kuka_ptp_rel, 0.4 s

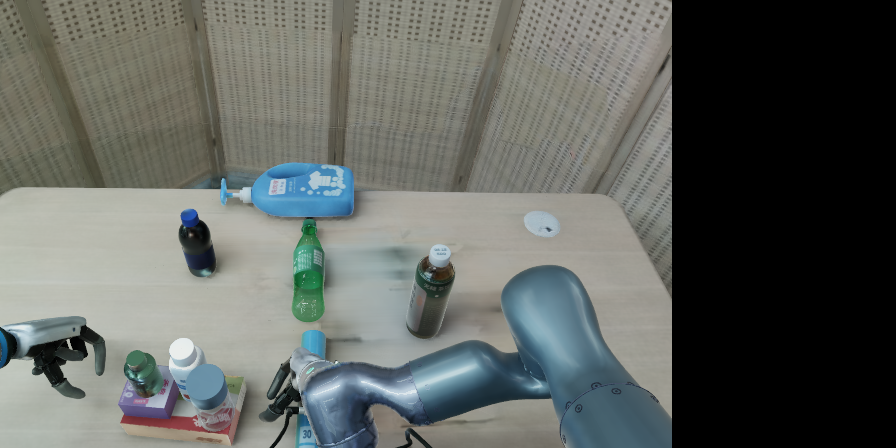R joints 73 -112 31 -91 20 72 -42, 314 66 72, -12 88 -45, 89 -10 -44, 38, tips -41 90 115, -60 124 132, -60 81 85, -71 68 75, -75 71 47. L joints -42 -71 12 -59 109 42 -68, 349 340 72, -39 -56 -73, 92 -15 -38, 41, tips -11 89 122, 4 125 139, 8 93 80, 28 73 79, 49 83 86. Camera -12 -20 827, 67 -1 -74, 1 -100 2

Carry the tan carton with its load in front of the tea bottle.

R: PTP_REL {A1 1.54, A2 0.36, A3 -1.13, A4 0.64, A5 0.90, A6 -0.80, A7 1.61}
R: GRIP(37.3)
L: PTP_REL {A1 -0.01, A2 -0.34, A3 -0.10, A4 0.23, A5 -0.09, A6 -0.14, A7 0.25}
L: GRIP(38.9)
